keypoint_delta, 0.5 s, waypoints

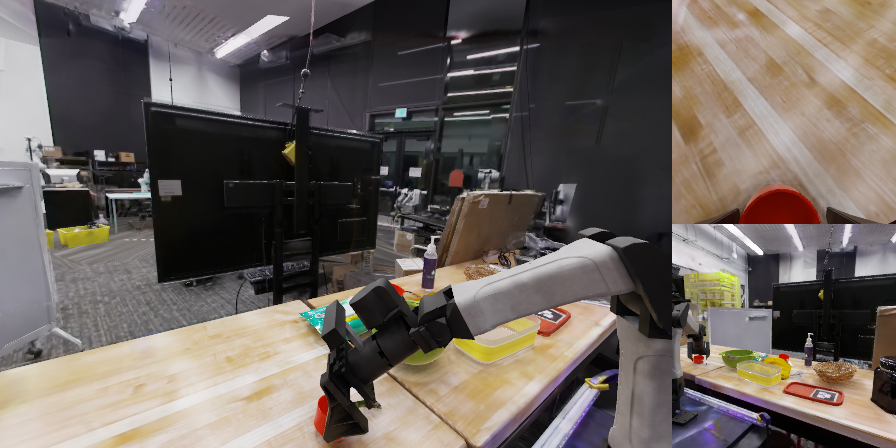R 11 396 388, -75 66 2, 4 1 100, 74. Camera 422, 1 18 98, 100 -4 0

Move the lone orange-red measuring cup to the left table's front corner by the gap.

R500500500502500554498500446
